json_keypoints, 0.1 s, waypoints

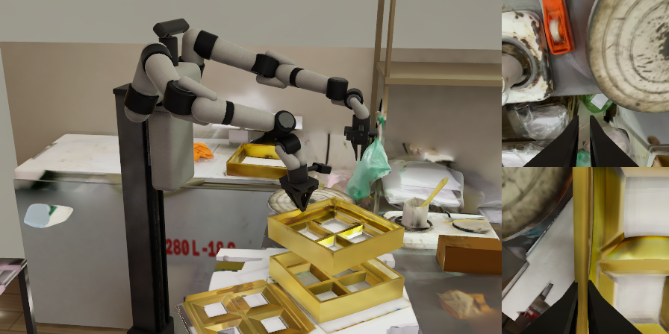R 500 -183 194, 10 14 -98, 84 -54 1, 8. L 604 94 270, -1 0 -100, -98 -19 1, 9. Camera 904 -1637 865, -34 88 -34, 93 36 0
{"right": {"points": [487.6, -200.2, 312.0, 488.1, -175.7, 193.7, 511.2, -190.7, 193.9]}, "left": {"points": [604.7, 94.4, 390.0, 589.2, 91.1, 270.2, 618.0, 96.6, 269.9]}}

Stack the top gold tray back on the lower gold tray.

{"right": {"points": [525.4, -239.9, 293.4, 531.6, -216.2, 175.5, 546.5, -229.6, 175.3]}, "left": {"points": [604.5, 94.3, 390.2, 589.2, 91.0, 270.4, 617.5, 96.5, 270.1]}}
